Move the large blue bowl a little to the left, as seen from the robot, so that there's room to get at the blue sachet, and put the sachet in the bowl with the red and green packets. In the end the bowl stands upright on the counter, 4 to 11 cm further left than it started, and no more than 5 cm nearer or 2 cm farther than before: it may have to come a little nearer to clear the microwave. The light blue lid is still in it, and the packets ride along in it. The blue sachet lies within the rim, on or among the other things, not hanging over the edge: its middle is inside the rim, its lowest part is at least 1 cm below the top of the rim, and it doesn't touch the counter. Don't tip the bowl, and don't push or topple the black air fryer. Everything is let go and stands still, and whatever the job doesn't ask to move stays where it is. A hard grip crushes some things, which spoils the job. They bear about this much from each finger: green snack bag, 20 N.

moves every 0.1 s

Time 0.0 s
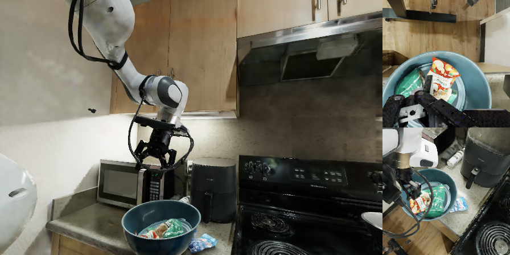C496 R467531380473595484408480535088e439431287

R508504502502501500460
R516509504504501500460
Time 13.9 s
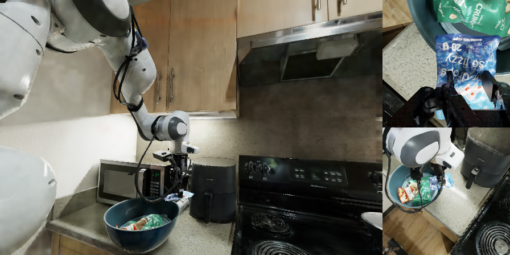C496 R491558417501600500451500587042e445439320

R474500503
R462499506
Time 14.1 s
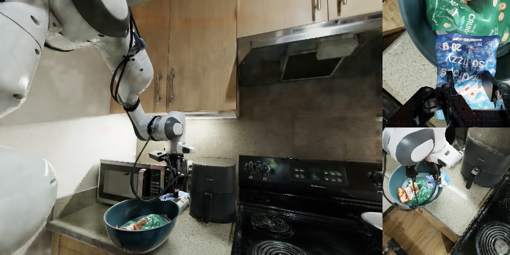C496 R487558418501600500451501587042e445439319

R477498504
R481499502
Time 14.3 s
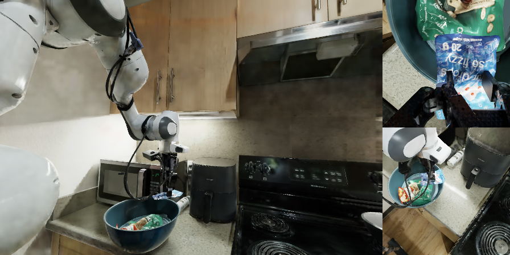C496 R480558419501600500451501587042e443438318

R475500504
R461500506
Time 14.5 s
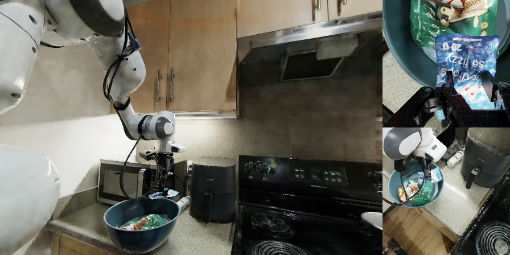C496 R473558420501600500450501587042e442438318

R476500504
R482500503
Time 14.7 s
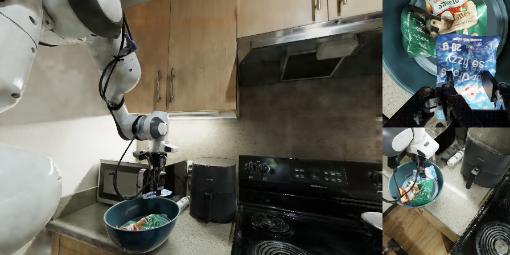C496 R468558421501600500451501587042e441438318

R475500504
R462500507
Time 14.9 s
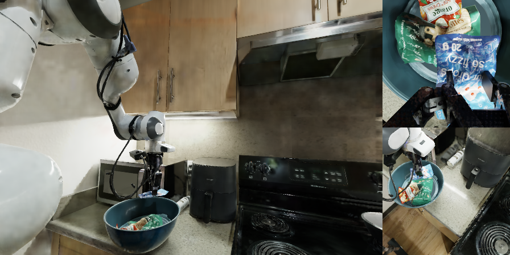C496 R461558423501600500450501587042e440438318

R476500504
R485508503
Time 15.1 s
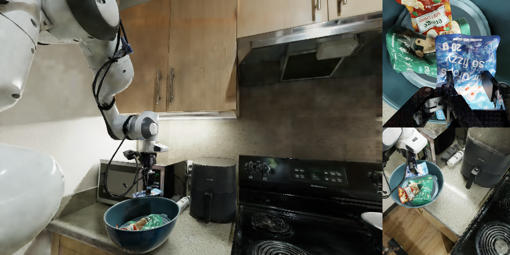C496 R457558424501600500451501587042e438438319

R480516503
R468522506
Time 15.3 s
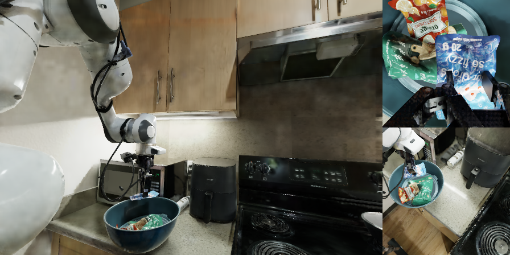C496 R454561424501600500450501587042e438438320

R480513505
R496515502
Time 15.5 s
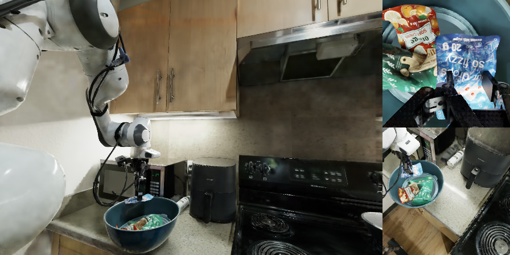C496 R448565425502600500451501587042e436440323

R501521500
R495528501
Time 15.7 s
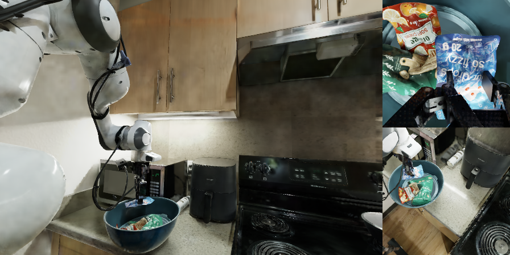C496 R448570425502600500451501587042e436441325

R494522502
R497510502
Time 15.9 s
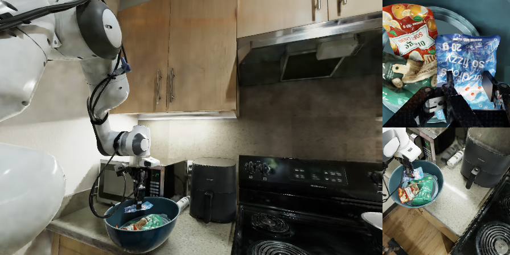C496 R447574425502600500450501587042e436442327

R499508501
R499510500
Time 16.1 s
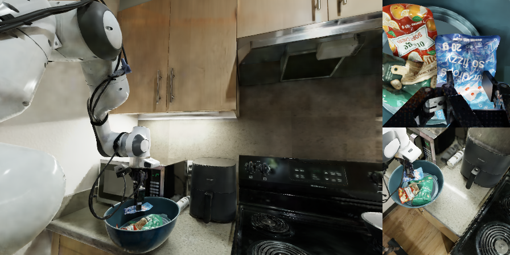C496 R447576425502600500451501587042e436443328

R500511500
R500508500
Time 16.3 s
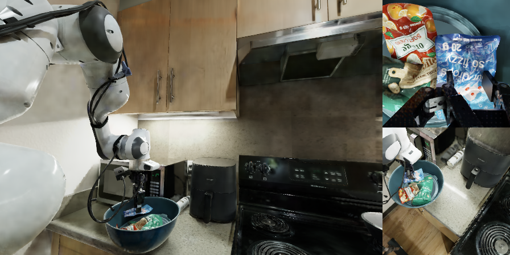C496 R447578425502600500451501587042e436444329

R500506501
R499507501
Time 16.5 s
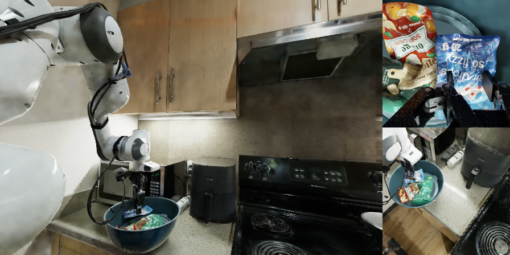C496 R447579425502600500451501587042e435444330

R499507501
R499505500500500501525
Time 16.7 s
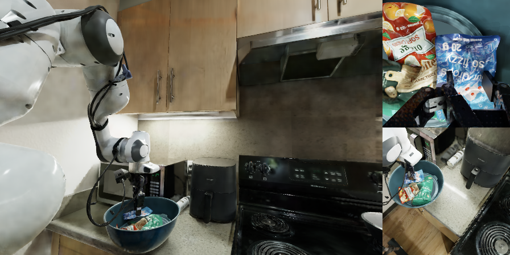C496 R447580425502600500451501587042e435445331

R500503500500500501525
R500502500500500501525
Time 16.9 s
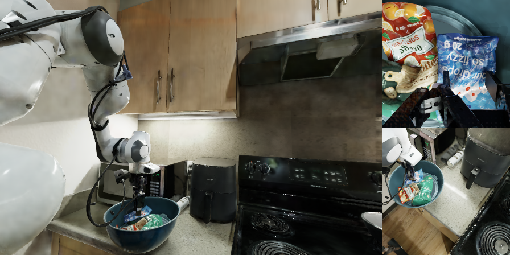C496 R447581425501600500451501587054e435445331

R500501500500500501516
R499500501500500501507
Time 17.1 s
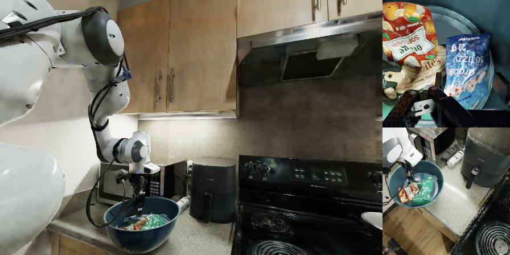C496 R447581425501600500451501587066e436445331

hold
hold
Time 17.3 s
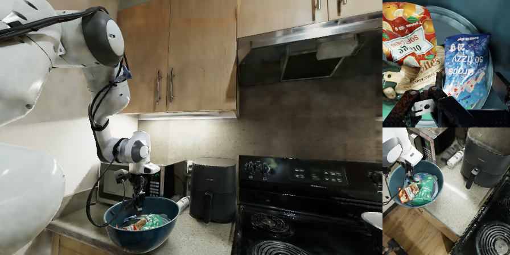C496 R447581425501600500451500587066e436445331

hold
hold
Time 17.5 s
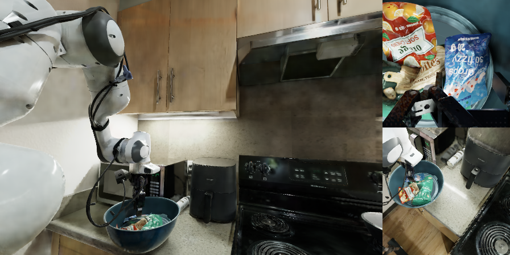C496 R447581425501600500451500587066e436445331

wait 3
R500492499
R500483499
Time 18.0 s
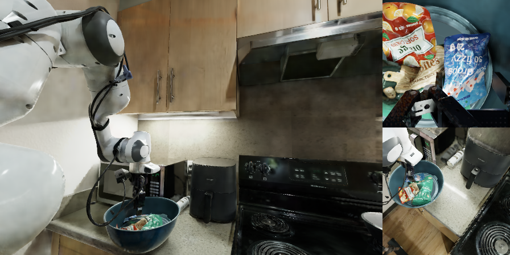C496 R447579426500600500451500587066e436444330

R499468496
R499459493
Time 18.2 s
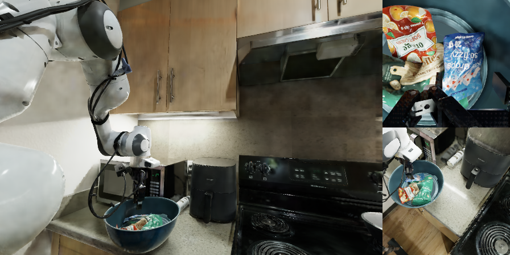C496 R446572425500600500451500587066e436442326

R498454489
R496454486
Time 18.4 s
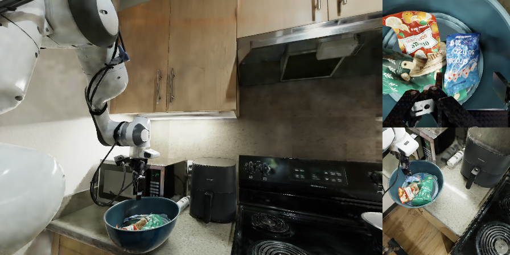C496 R446562423500600500451500587066e437438319

R496463486
R497472488
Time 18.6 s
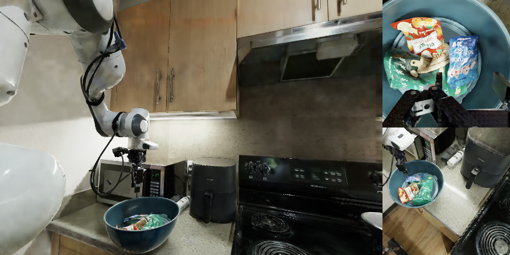C496 R445554421500600500451500587066e437436314

R499488494
R501497498
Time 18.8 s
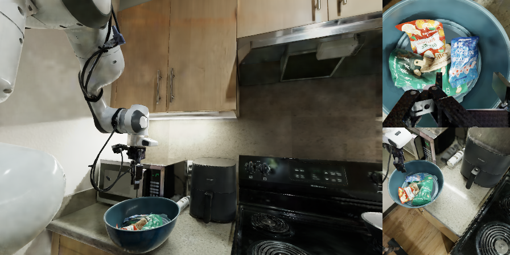C496 R444552420500600500451500587066e437435312

R501502499
hold
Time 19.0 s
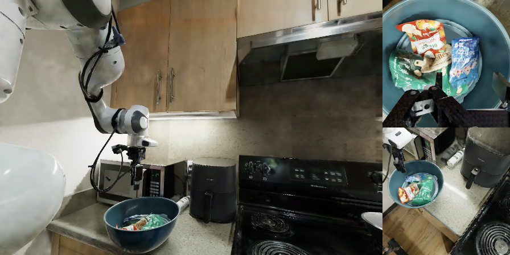C496 R444552420500600499451500587066e437435312

hold
hold
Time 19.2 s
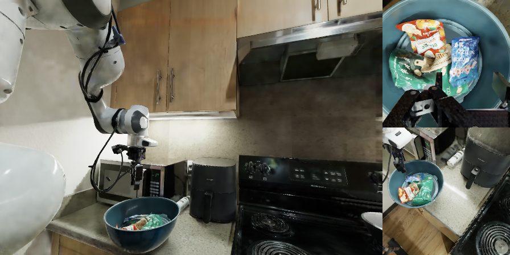C496 R445552420500600500451500587066e437435312

hold
hold
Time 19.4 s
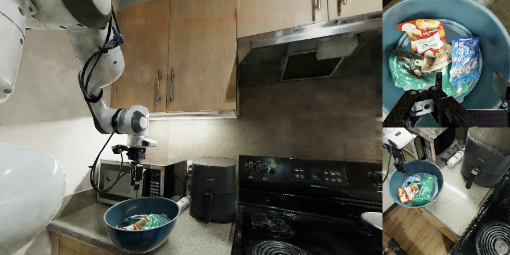C496 R445553420500600500451500587066e437435312

hold
hold
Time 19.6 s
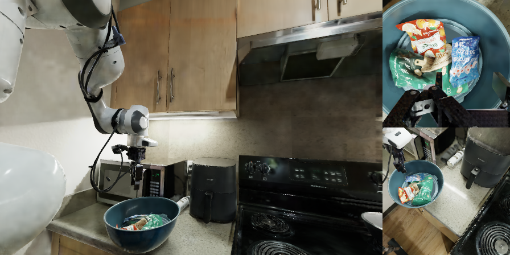C496 R445552420500600500451500587066e437435312

hold
hold
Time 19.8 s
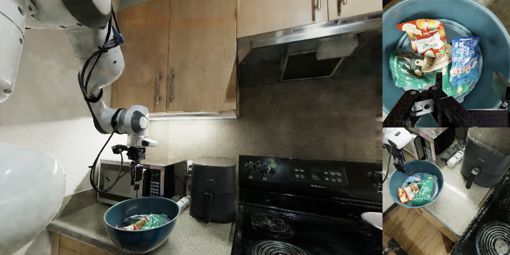C496 R445552420500600500451500587066e437435312

hold
hold
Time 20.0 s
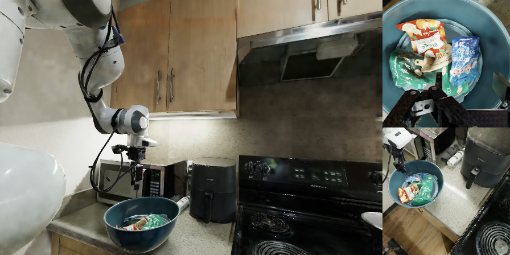C496 R445552420500600500451500587066e437435312

hold
hold
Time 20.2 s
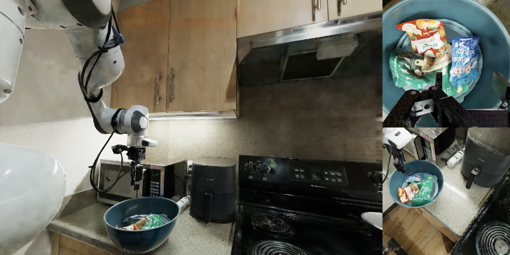C496 R445552420500600500451500587066e437435312

hold
hold
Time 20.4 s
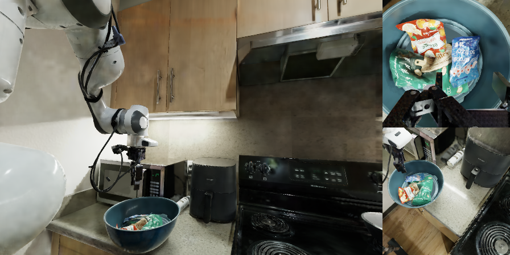C496 R445552420500600500451500587066e437435312

done
